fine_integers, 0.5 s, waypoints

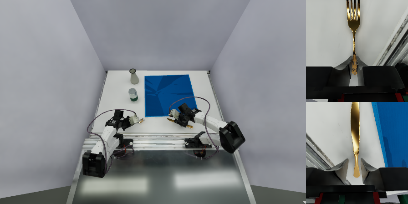R 160 -194 26, 14 26 -95, 93 -36 4, 35. L 149 242 25, 32 -45 -83, -92 -38 -15, 11. Camera -181 43 972, 50 0 -86, 0 -100 0
16008,-19367,2622,-24541,-16856,-4060,3480,14866,24222,2515,23175,-16276,8074,1120

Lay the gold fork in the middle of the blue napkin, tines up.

16942,-18697,1485,-24634,-16834,-3339,3378,17557,21620,7277,23396,-16056,11767,0
